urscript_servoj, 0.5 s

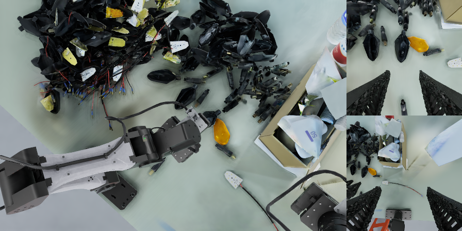R joints -12 77 99 -85 -7 -12, 274 -236 307, 46 3 -89, 2 -100 -2, 94. L joints -29 61 32 -29 -9 -18, 242 93 75, 52 -12 -84, -17 -99 4, 60. Camera 77 6 1052, 18 15 -97, 65 -76 0
servoj([-0.2182, 1.3461, 1.7328, -1.4858, -0.1223, -0.2097]) # right
rq_move(0) # right
servoj([-0.5124, 1.0696, 0.5590, -0.5079, -0.1584, -0.3185]) # left
rq_move(92) # left

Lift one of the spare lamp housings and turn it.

servoj([-0.4609, 1.1215, 0.4859, -0.2594, -0.1525, -0.1941]) # left
